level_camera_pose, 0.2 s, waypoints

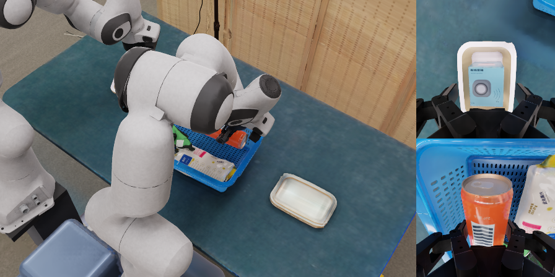R 50 1111 891, -32 91 27, -49 9 -87, 54. L -236 1073 1145, 4 100 7, -15 7 -99, 85. Camera 1204, 0 79 61, 100 0 0
R513778473468591527451509413054 L441768536504600507485507401085

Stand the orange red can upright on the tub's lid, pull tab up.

R511754470474594522450506413014 L446758533510599503481505402085
